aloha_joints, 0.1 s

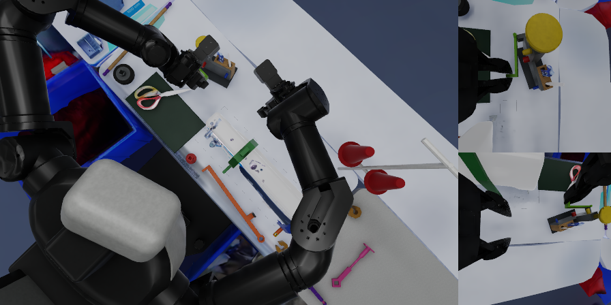R joints 76 -165 -64 -80 -67 45 33, 526 -10 170, 8 24 -97, 99 -9 6, 61. L joints 69 130 39 -112 143 14 43, 429 230 97, 26 -1 -97, -4 -100 0, 10. Camera 263 -78 1104, 5 5 -100, 71 -70 0
[1.205, 2.271, 0.683, -1.954, 2.498, 0.240, 0.747, 0.10, 1.320, -2.875, -1.112, -1.393, -1.165, 0.785, 0.570, 0.66]

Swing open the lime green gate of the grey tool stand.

[1.136, 2.215, 0.618, -2.007, 2.298, 0.396, 0.627, 0.00, 1.320, -2.875, -1.112, -1.393, -1.165, 0.785, 0.570, 0.67]
